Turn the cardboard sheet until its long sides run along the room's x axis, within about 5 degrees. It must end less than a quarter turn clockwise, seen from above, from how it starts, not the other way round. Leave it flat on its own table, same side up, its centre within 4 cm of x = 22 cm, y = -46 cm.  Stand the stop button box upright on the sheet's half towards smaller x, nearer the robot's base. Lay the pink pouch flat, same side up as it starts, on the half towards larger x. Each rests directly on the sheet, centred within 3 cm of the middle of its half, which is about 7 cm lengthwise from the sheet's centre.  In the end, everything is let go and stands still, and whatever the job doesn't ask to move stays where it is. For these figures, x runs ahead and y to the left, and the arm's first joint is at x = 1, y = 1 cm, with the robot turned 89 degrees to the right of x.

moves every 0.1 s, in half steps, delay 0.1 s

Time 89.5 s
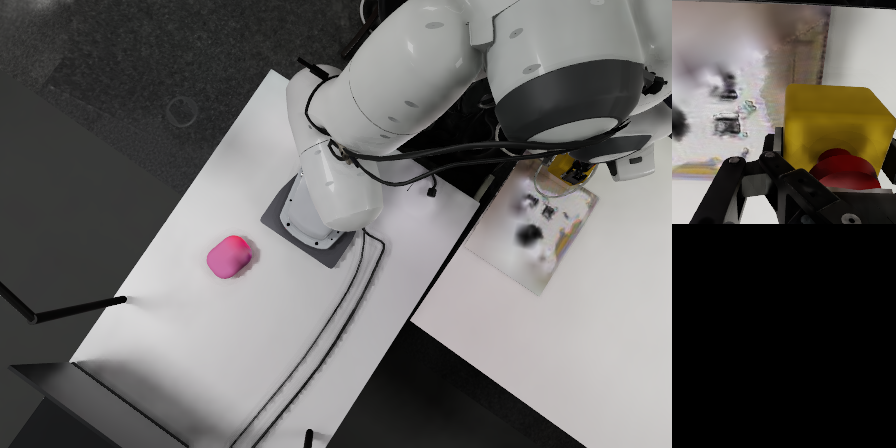C587 R635726294513599490556501583071e545582295

R454482418
R465482434
R464480432
R464478429
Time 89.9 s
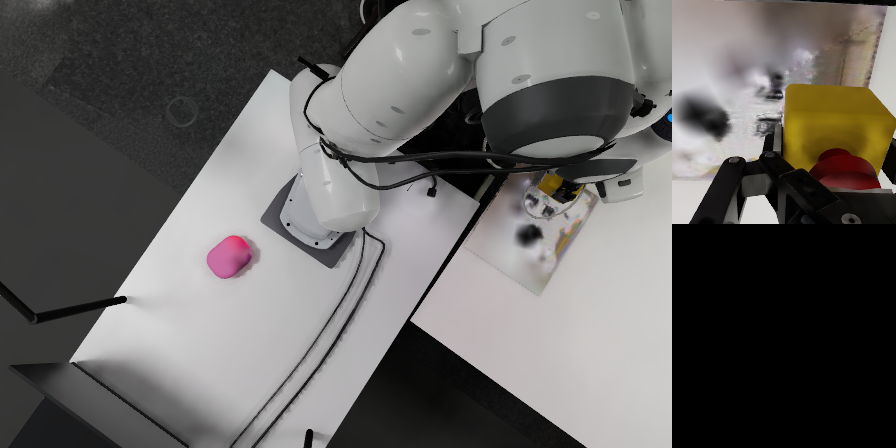C587 R630727285512599490556501583071e543581291

R457480420
R467480435
R466480433
R464478432
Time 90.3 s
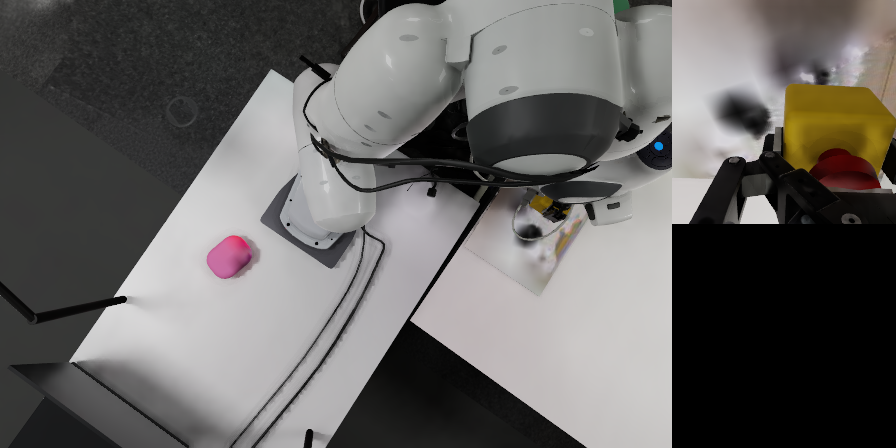C587 R624727274512599490556501583071e540579287

R460480420
R468480436
R466480433
R465480430
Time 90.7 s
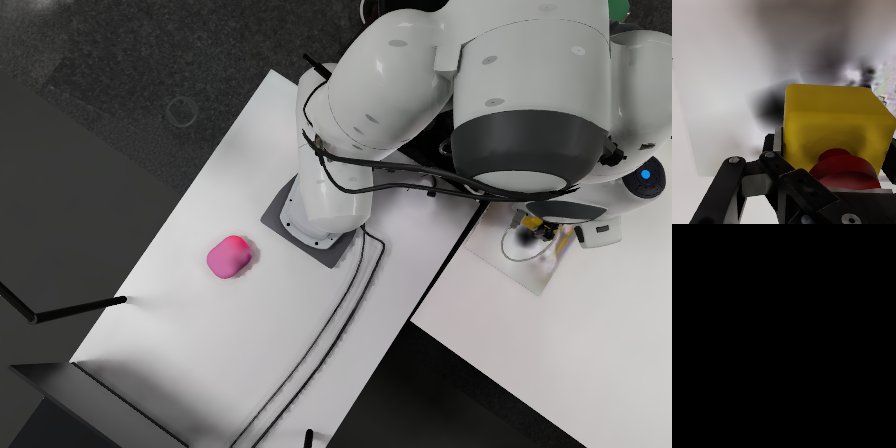C587 R618727264512599490556501583071e538577284

R462482421
R468482436
R475500445
R482512461
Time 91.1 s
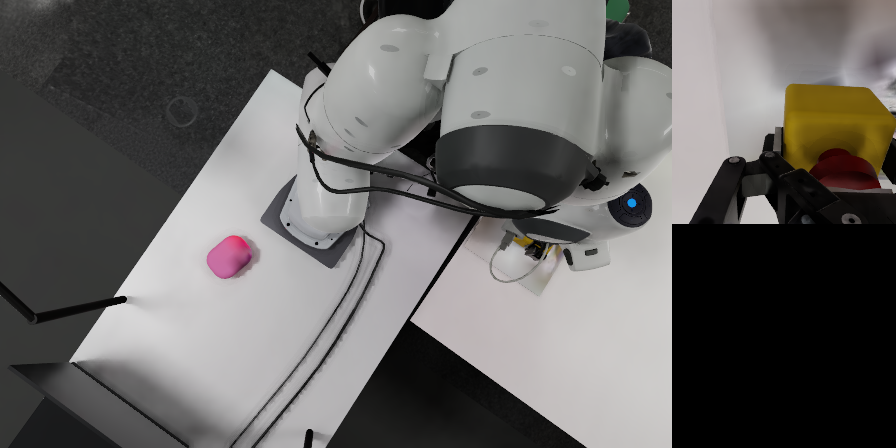C587 R613727254512599491556501583071e536577280

R486522466
R490528470
R497528475
R502526480
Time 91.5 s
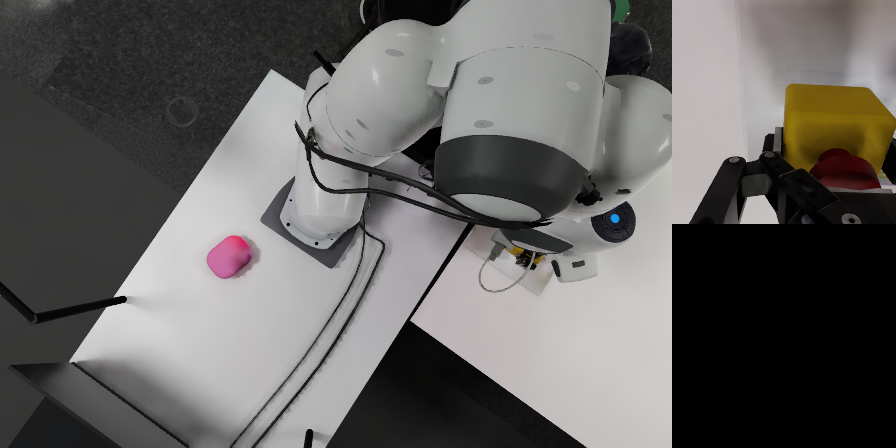C587 R610730250513599491556501583071e538578278

R507524488
R511520493
R513520494
R514518492
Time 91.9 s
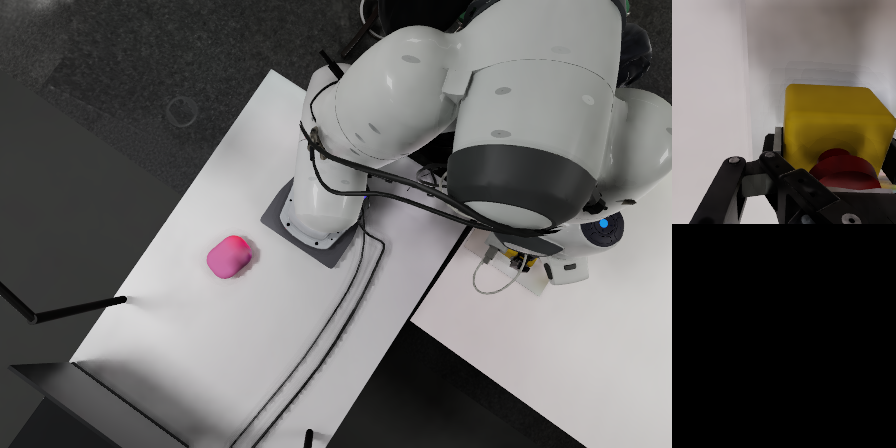C587 R609734250513599491556501583071e541580277

R515518490
R515514490
R518508490
R520504491
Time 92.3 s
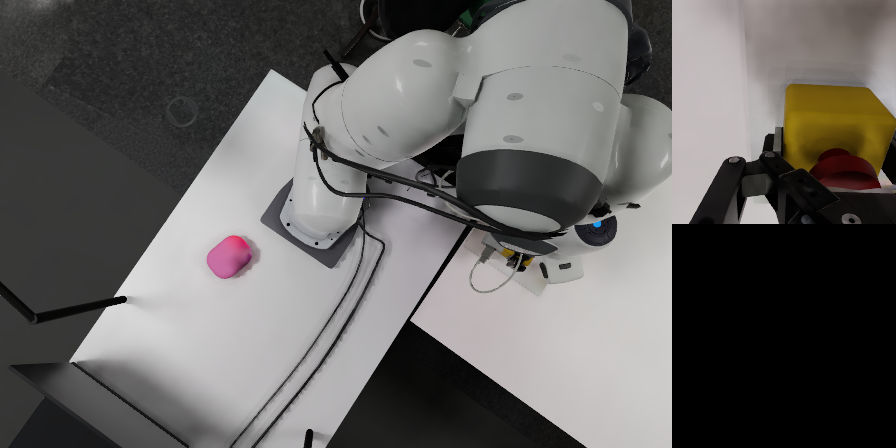C587 R608737250512599491556501583071e543581277

R520500491
R520498491
R520498491
R517500491
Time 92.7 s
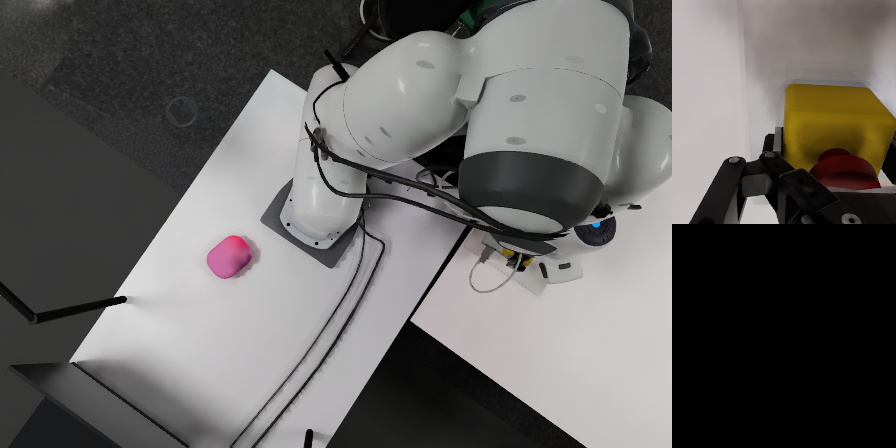C587 R609736249513599491556500583071e543581277

R511500493
R505502496
hold
hold
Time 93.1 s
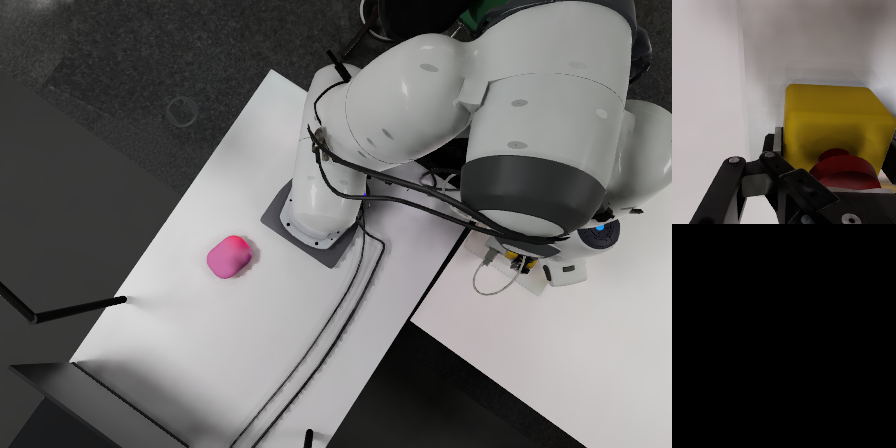C587 R611737248514599491556500583071e544582276

hold
hold
hold
R499498502500500500517
R499498502500500500517
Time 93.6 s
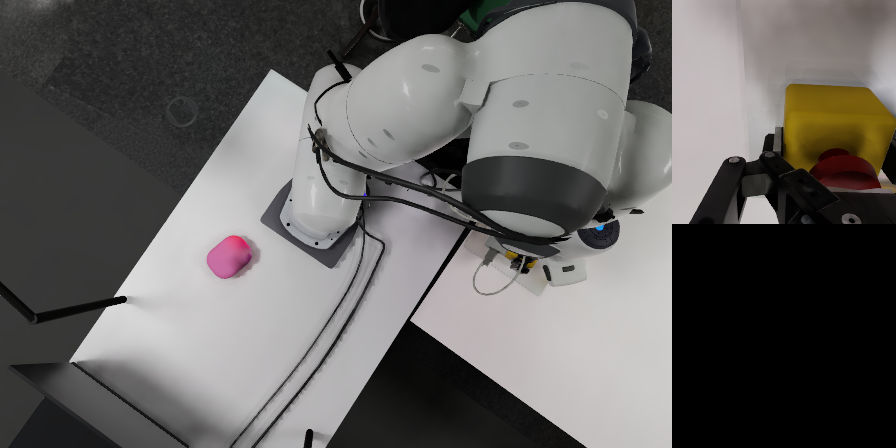C587 R611737248514599491556500583071e544582276

R499498502500500500517
R499498502500500500511
hold
R496500502
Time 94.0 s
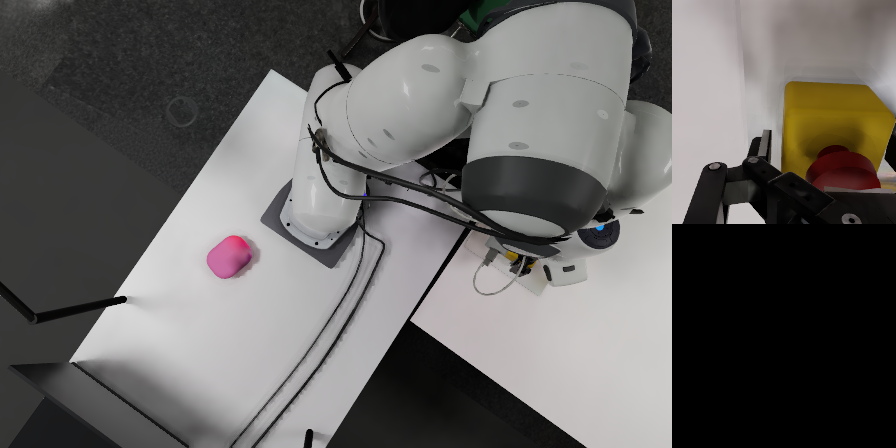C587 R611737248514599490556500583088e543581276

R496500502
R496500502
R496500502
R496500502
R496500502
R496500502
R496472502
R496444502
R495400501
R492366502
R478342498
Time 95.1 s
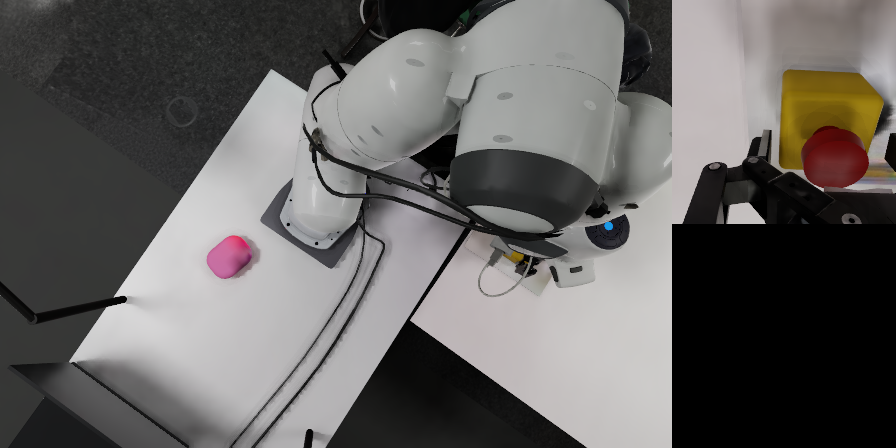C587 R613728248515598490555500583088e536577277

R463332496
R434366486
R411406477
R398442471
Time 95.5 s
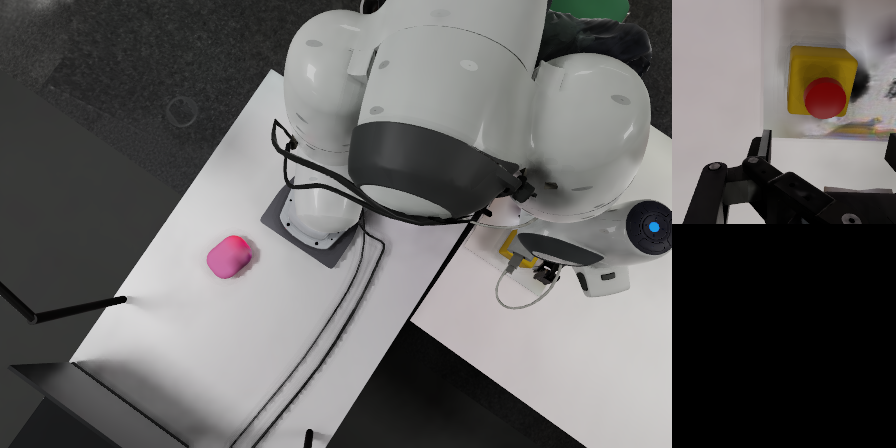C587 R609707245515598491555500584088e517570279

R416472477
R416486473
R415496467
R406500459
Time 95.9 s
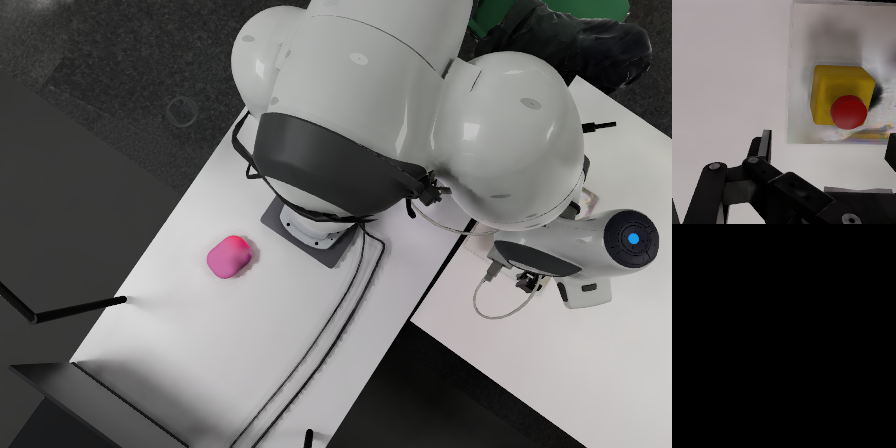C587 R597704242515599491556499583088e504568279

R421498464
R421496464
R420494463
R410496459
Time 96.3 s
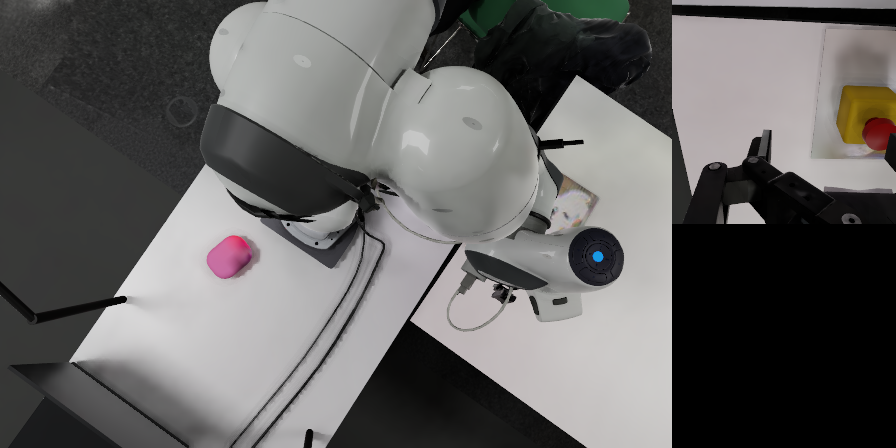C587 R586705236513599491556500583088e496568279

R423496465
R423496465
R419496465
R410496459
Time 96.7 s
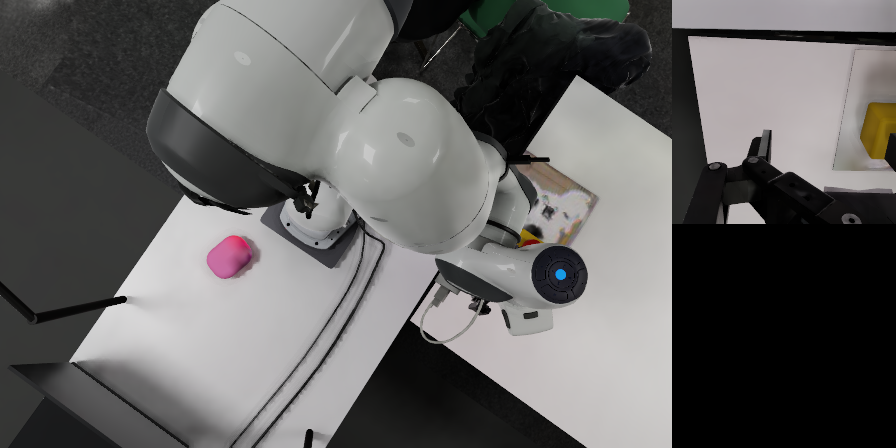C587 R575706231513599491556500583088e488569280

R425496466
R425496466e426514514
R420496466e427516516
R410496459
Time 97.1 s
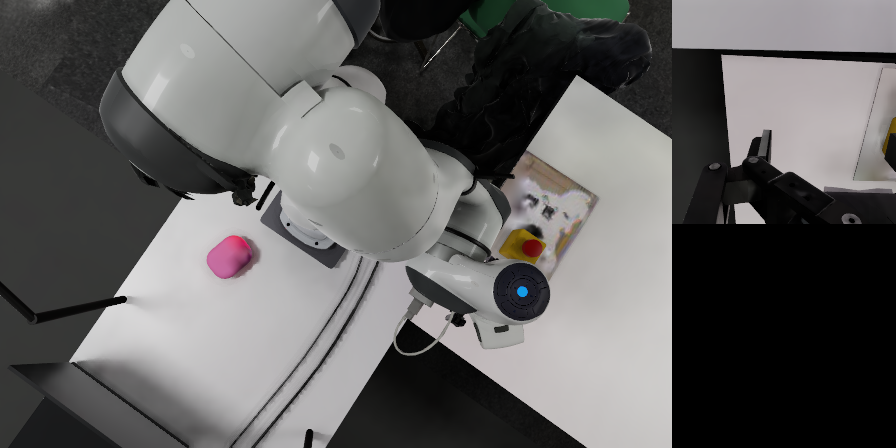C587 R564706226514599491556500583088e481570282

R425496466
R424496468
R419496467
R409498461
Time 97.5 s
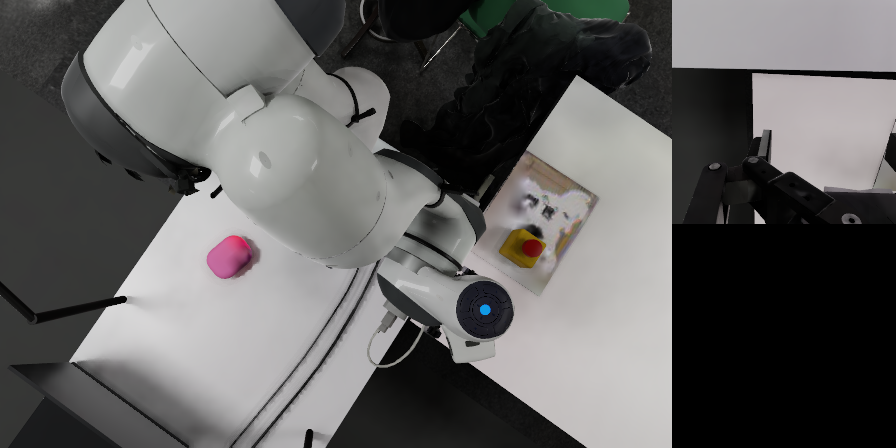C587 R553707221514599491556500583088e475571284

R424498468
R423498469500506500500
R418498469501514503500
R409500466502520504500e462516531
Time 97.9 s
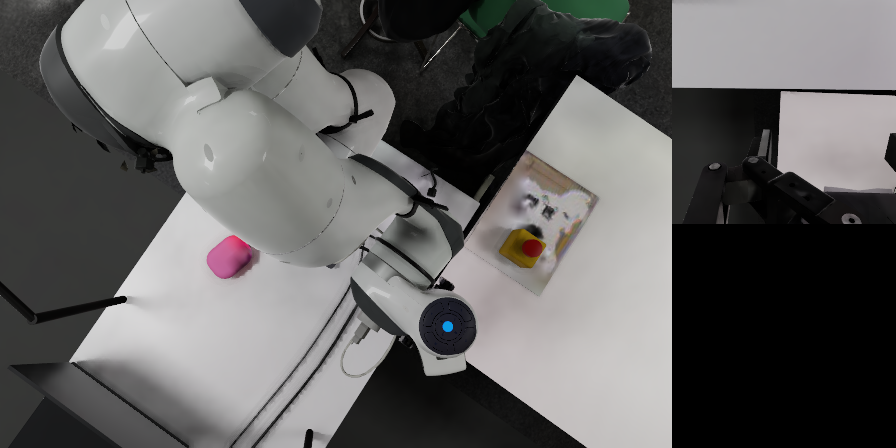C587 R542707216513599491559500581088e470573288

R401500463504528505500e468516530
R396500463506534506500
R411496465503534507500
R410496464505540508500
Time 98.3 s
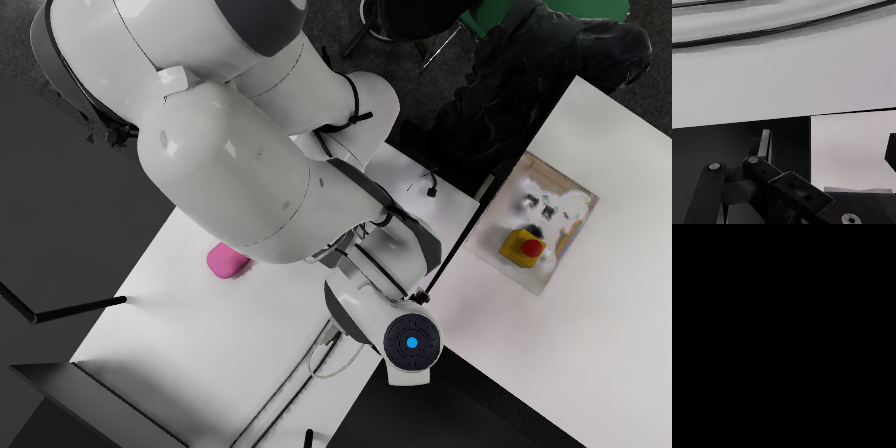C587 R529708212511599492569498572088e468574292

R405496464505544510500
R418496469505538510500
R411498469506540509500
R405500471508546510500e498500503
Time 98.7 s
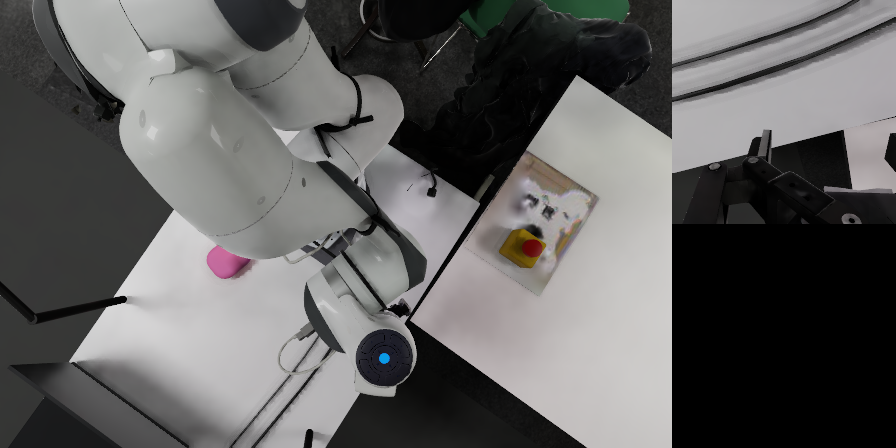C587 R519708209507600494581498559088e467574295

R420500475506538509500e497502498
R411502477508542510500
R405502480510546511500
R391504483512552512500
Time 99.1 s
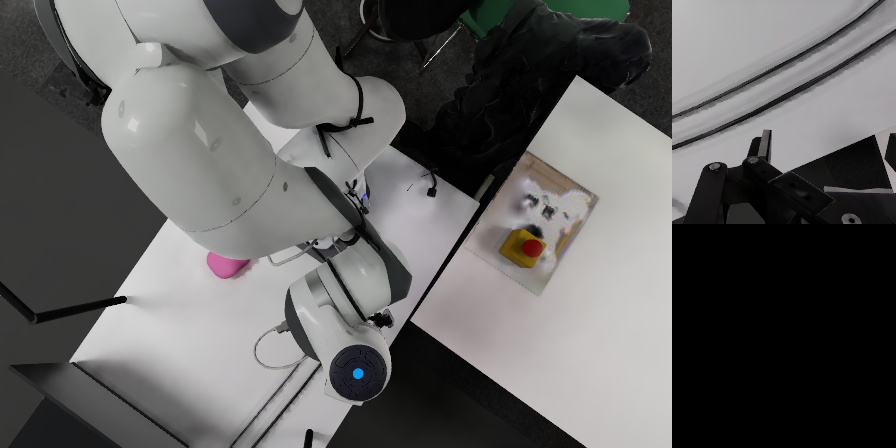C587 R508708208505600497591497542088e467575296

R383504485512556512500
R381504491513558510500
R384504495515558509500
R387504502516560508500
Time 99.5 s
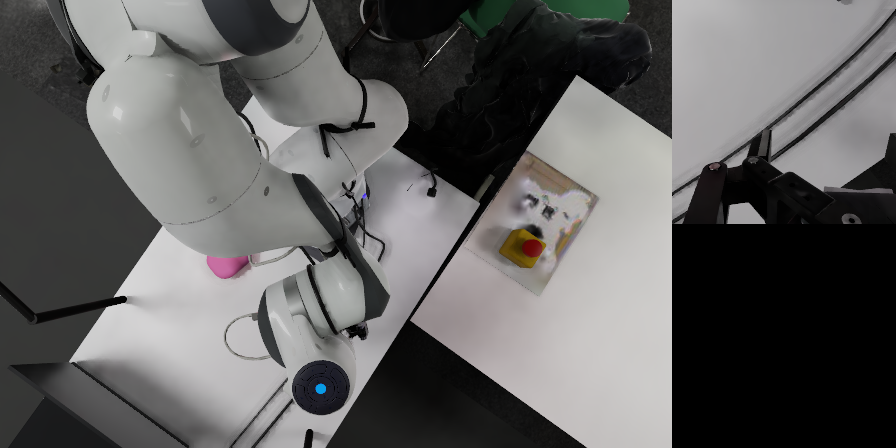C587 R494709207502600502599498517088e468574298

R389504505517560506500e507496488
R388504512517560503500e506496490
R389504517517560503500
R390502523516560500500
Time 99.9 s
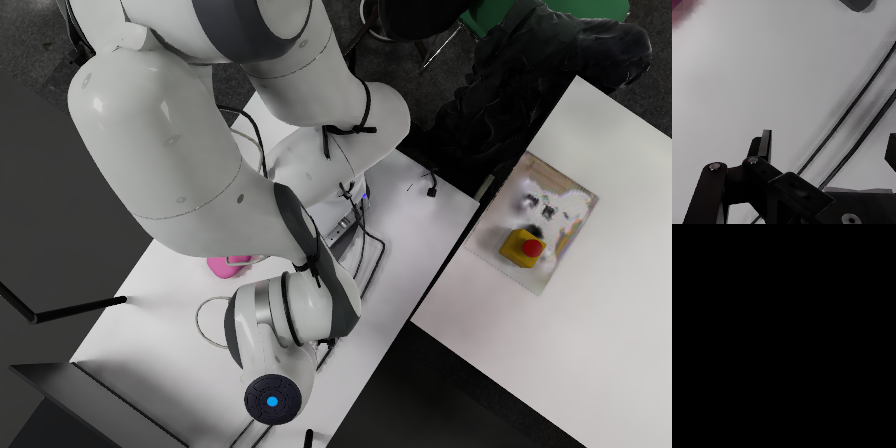C587 R480710210503600508599498489088e469574299

R390502527516560500500
R391502532516560500500
R393502538517560499500
R418500527513546501500
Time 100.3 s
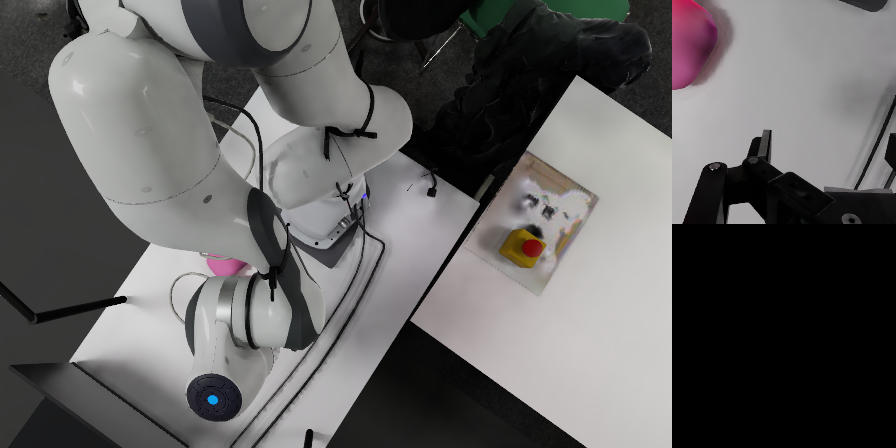C587 R466711215508599513593497463088e470574300

R420500531513544501500
R417500536514546499500
R426500533512540500500
R420502543513540498500
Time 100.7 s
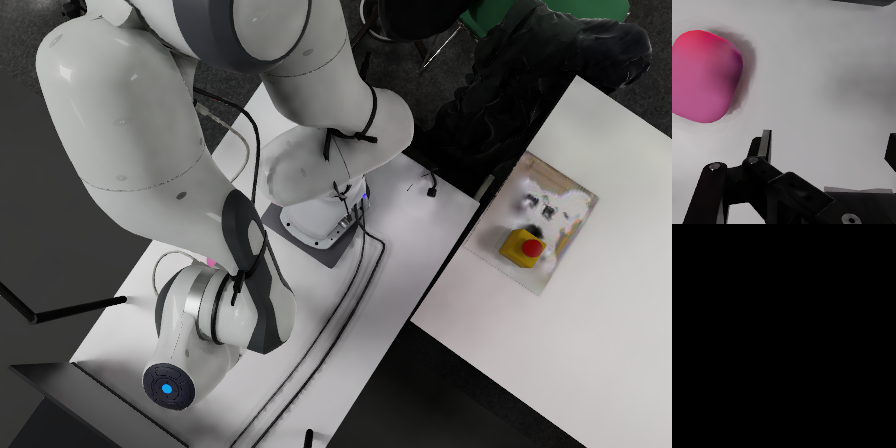C587 R458711219513598515585497448088e470574301

R420502552513542498500
R427502551513540498500e499500502
R432506562511538497500
R442510568510534499500
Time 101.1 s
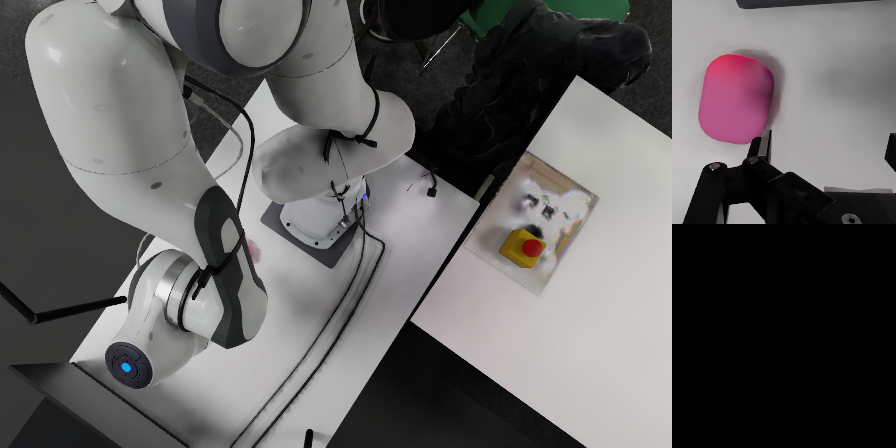C587 R449713227518597516574497432088e471574303

R450510568508530498500
R457510563507526500500
R466512556506518501500
R473512549505510503500
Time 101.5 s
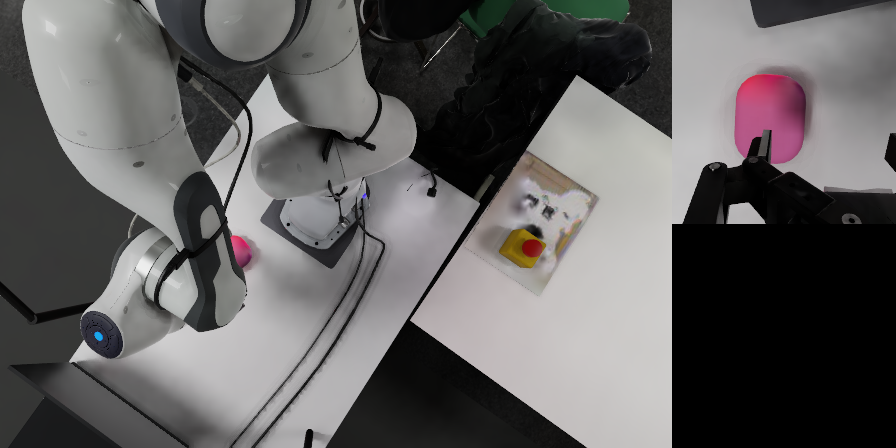C587 R444715236523596516565497424088e471575305

R475510541505506503500
R477510535503504502500
R477508530
R476508528
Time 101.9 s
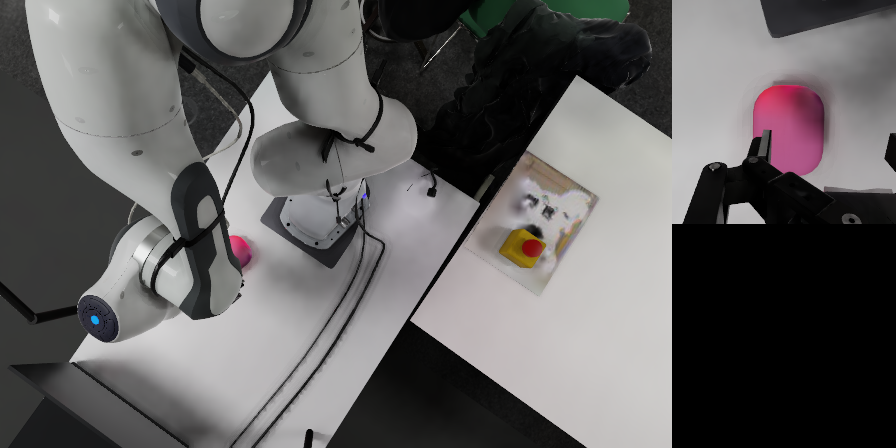C587 R443716240523596517563498422088e472575307

R476508528
R476508528
R477508526
R479506520
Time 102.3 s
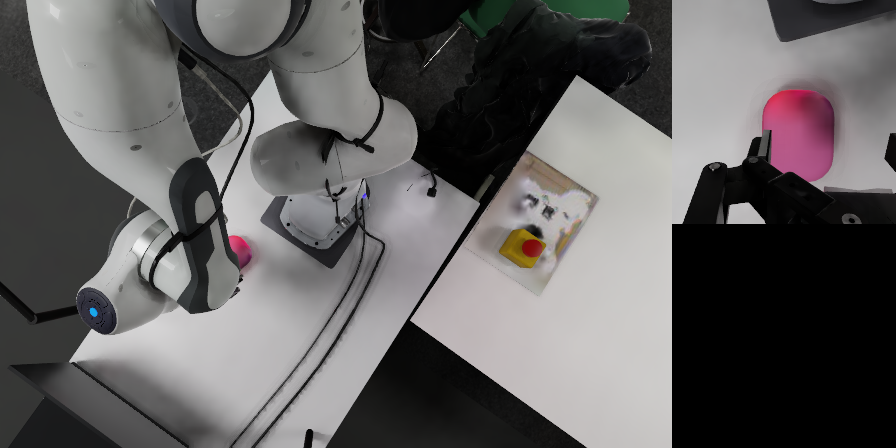C587 R442717243524596517563498422088e472575307

R480504514
R480502509
R480502509
R480502509
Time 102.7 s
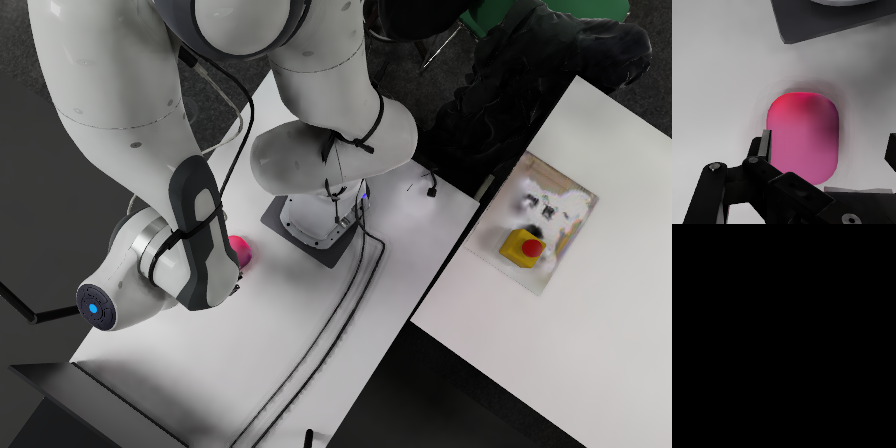C587 R442717243524596517563499423088e472575308

R481502507
R486500503
R489498498
R493498496
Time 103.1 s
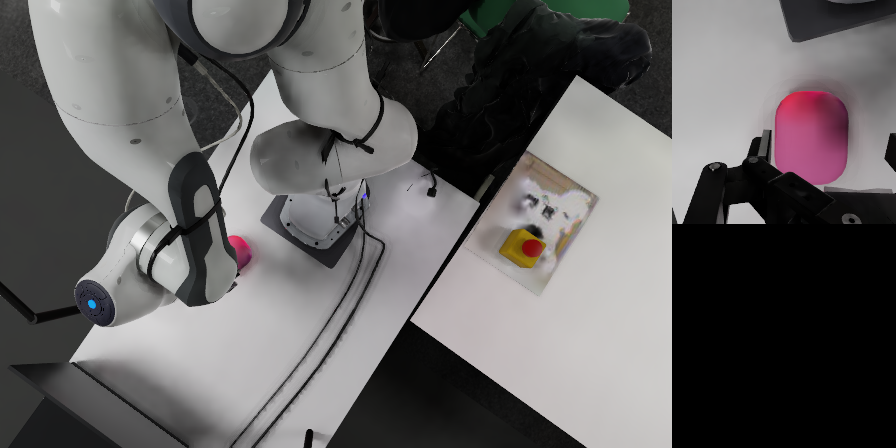C587 R440718245523596517563499422088e472575308

R495498497
R497498498e496504507
hold
hold
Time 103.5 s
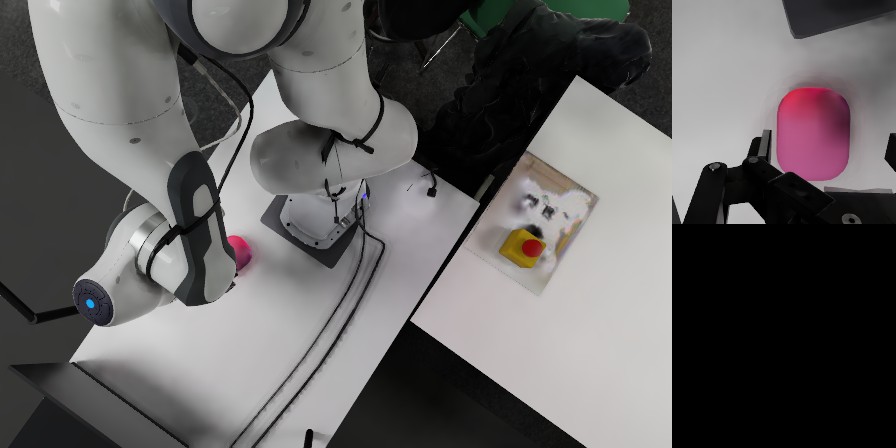C587 R439718245522596517563500422088e472575308

R504498498
R505498496
R504498498
R504500498
